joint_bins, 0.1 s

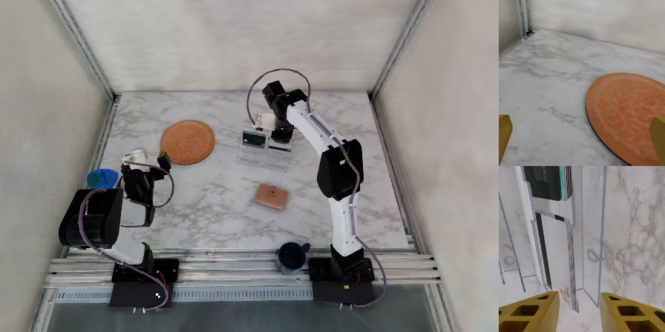R joints 26 123 114 -68 12 -53, 441 -140 126, 28 -9 -96, 93 -23 29, 27. L joints 2 88 11 67 -8 -8, 361 333 109, 97 15 -19, 18 -98 13, 93. Camera -173 -10 954, 51 -1 -86, -1 -100 1

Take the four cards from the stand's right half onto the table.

128 128 128 128 127 128 71 128 128 128 128 128 128 255
